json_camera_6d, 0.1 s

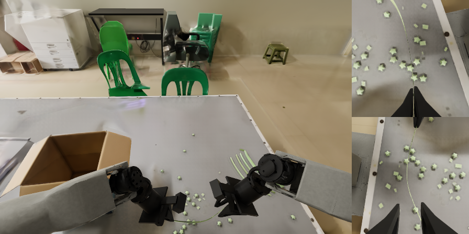R 132 276 516, -54 71 46, -14 -61 78, 26. L -18 316 539, 52 74 43, -23 61 -76, 2. Base. Camera 693, 1 -78 -63
{"right": {"position": [0.132, 0.276, 0.516], "rotation": [-0.832, -0.356, -0.426, -0.137, -0.612, 0.779], "gripper": 0.026}, "left": {"position": [-0.018, 0.316, 0.539], "rotation": [0.822, -0.297, -0.486, -0.229, 0.609, -0.760], "gripper": 0.002}, "base": [0.000, 0.000, 0.000]}

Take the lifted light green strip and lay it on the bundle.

{"right": {"position": [0.129, 0.282, 0.516], "rotation": [-0.833, -0.353, -0.426, -0.143, -0.606, 0.782], "gripper": 0.026}, "left": {"position": [-0.011, 0.311, 0.543], "rotation": [0.820, -0.283, -0.497, -0.247, 0.609, -0.754], "gripper": 0.000}, "base": [0.000, 0.000, 0.000]}
